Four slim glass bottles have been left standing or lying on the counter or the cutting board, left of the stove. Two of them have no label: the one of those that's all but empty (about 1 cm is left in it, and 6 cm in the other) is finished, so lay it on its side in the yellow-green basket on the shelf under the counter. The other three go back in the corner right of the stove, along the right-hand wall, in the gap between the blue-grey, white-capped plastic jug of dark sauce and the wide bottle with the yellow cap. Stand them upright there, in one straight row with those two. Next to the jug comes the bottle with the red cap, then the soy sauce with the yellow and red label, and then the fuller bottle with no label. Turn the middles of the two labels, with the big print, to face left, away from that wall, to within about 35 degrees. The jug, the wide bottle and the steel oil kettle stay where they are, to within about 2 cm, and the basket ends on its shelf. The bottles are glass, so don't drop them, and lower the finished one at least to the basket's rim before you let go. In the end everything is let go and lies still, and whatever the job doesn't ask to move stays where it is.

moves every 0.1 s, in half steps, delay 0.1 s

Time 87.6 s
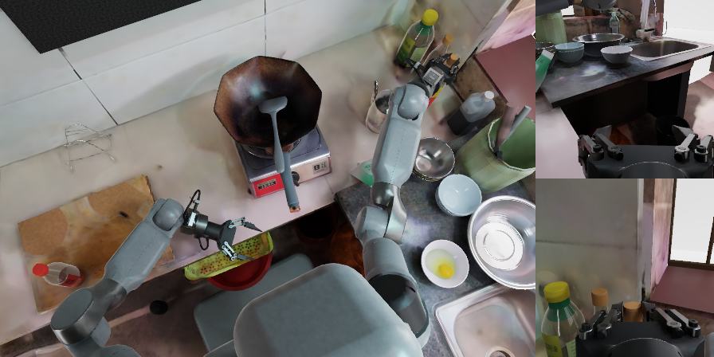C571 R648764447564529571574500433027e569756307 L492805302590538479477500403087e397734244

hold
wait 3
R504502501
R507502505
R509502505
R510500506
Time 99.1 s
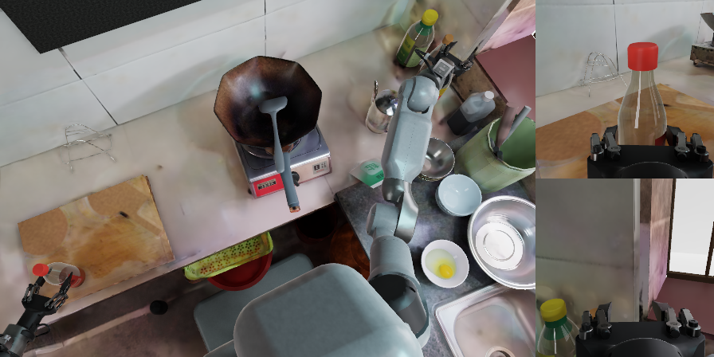C571 R652756449564528571574501433059e576753309 L347798283522537590597500477064e402742169

L500488500
L500476500
L497456501
L497442501
L499460502
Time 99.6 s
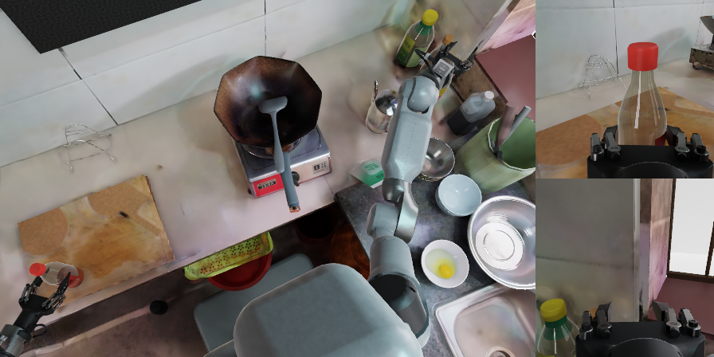C571 R652756449564528571574501433059e576753309 L347792283522537590597499477064e402741167

L499486502
hold
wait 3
L502498505e497498501
L509498521501500503490e497498503
L519500540e495500509
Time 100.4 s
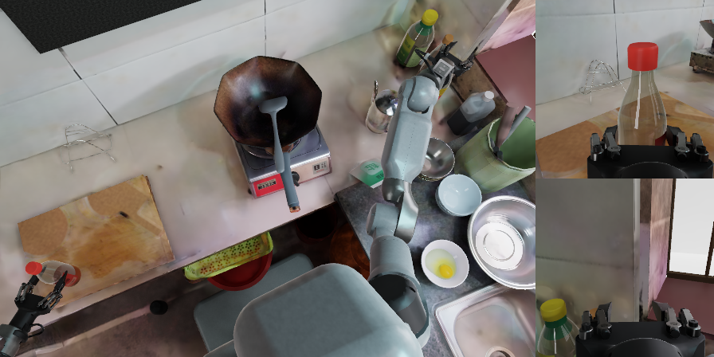C571 R652756449564528571574501433059e576753309 L347789284521537590597500477064e401739166

L532498562502504505490e490500513
L545496578504504506490e489500517
L561494592506504507490e488498519
L577494601509504505490e486498520
L592492604509504505490e484498524
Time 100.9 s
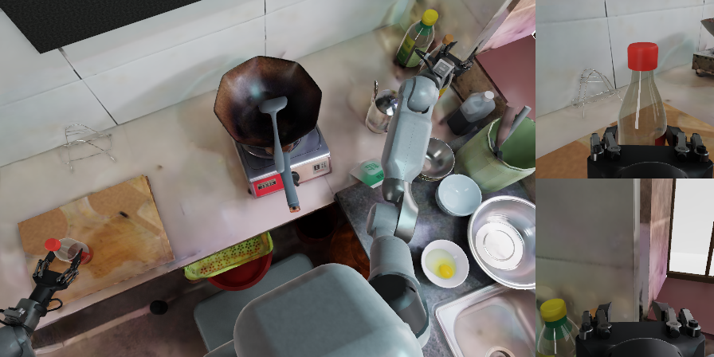C571 R652756449564528571574501433059e576753309 L357790302520535592597505477064e399739169

L606490603509504505490e484496526
L620488600509504504490e483494528
L634488593507504503490e480494529
L644486582508504501490e480492531
L650484567509504499490e480490531
